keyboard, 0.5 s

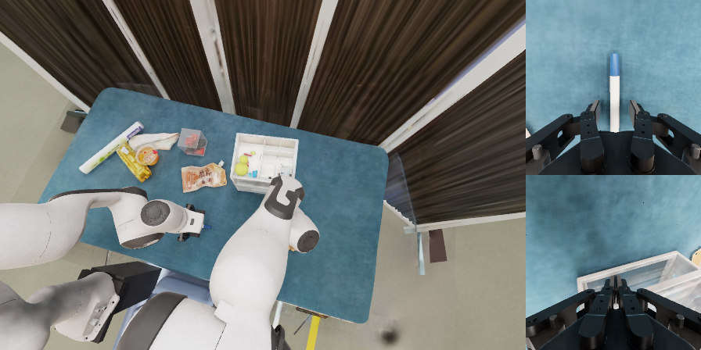R 45 898 175, -23 83 52, -93 -34 13, 1. L -285 928 75, 0 100 -1, -16 -1 -99, 40. Camera 956, 0 96 29, 100 0 0

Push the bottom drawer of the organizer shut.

R> w1 x1
